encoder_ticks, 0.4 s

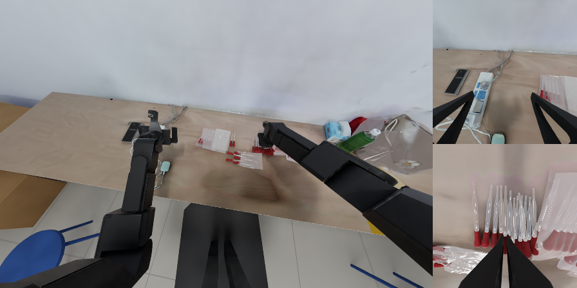R joints -32 25 52 -65 -51 -28 71, 558 -239 26, 0 -1 -100, -2 -100 1, 5. L joints -2 -10 2 105 2 0 -47, 552 274 197, 84 9 -54, 3 -99 -13, 99. Torso joints 16. Base. Camera 219 25 643, 50 1 -87, 1 -100 -1
1685,2337,2639,1313,1467,1724,2852,5,2030,1939,2074,3248,2074,2051,1513,99,16,0,0,2048

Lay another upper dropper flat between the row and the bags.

1683,2351,2638,1283,1467,1704,2897,2,2030,1939,2074,3248,2074,2051,1513,99,16,0,0,2048
